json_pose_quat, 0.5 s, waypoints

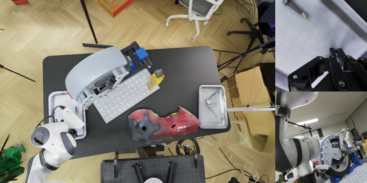R 415 437 17, 0 0 -100, -80 -60 0, 13. Camera 461 135 904, 15 -15 -98, -13 -98 13
{"arm": {"position": [0.415, 0.437, 0.017], "rotation": [0.000, 0.894, -0.448, 0.000], "gripper": 0.013}}

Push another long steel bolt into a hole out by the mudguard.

{"arm": {"position": [0.400, 0.406, 0.140], "rotation": [0.000, 0.856, -0.516, -0.004], "gripper": 0.000}}
